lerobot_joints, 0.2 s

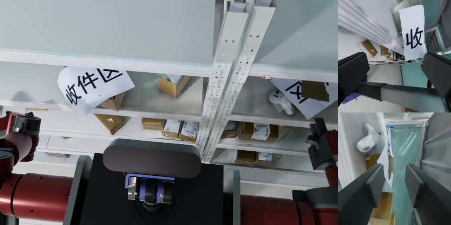R joints 84 -93 113 117 52 -40 42, 377 -527 124, 99 14 -9, 9 1 100, 30. L joints -120 -76 8 -81 -43 136 31, 328 548 41, 59 -73 -33, -10 -48 87, 78. Camera -93 -42 1127, 42 4 -91, 10 -100 0
{"right_j1.pos": 84.3, "right_j2.pos": -93.1, "right_j3.pos": 112.7, "right_j4.pos": 117.3, "right_j5.pos": 52.4, "right_j6.pos": -39.8, "right_j7.pos": 41.6, "right_grip.pos": 39, "left_j1.pos": -119.9, "left_j2.pos": -76.3, "left_j3.pos": 8.1, "left_j4.pos": -80.8, "left_j5.pos": -42.6, "left_j6.pos": 136.1, "left_j7.pos": 31.2, "left_grip.pos": 100}

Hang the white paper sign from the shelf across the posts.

{"right_j1.pos": 84.3, "right_j2.pos": -93.1, "right_j3.pos": 112.7, "right_j4.pos": 117.3, "right_j5.pos": 52.4, "right_j6.pos": -39.8, "right_j7.pos": 41.6, "right_grip.pos": 38, "left_j1.pos": -116.2, "left_j2.pos": -74.8, "left_j3.pos": 16.8, "left_j4.pos": -76.1, "left_j5.pos": -52.8, "left_j6.pos": 132.5, "left_j7.pos": 34.0, "left_grip.pos": 99}
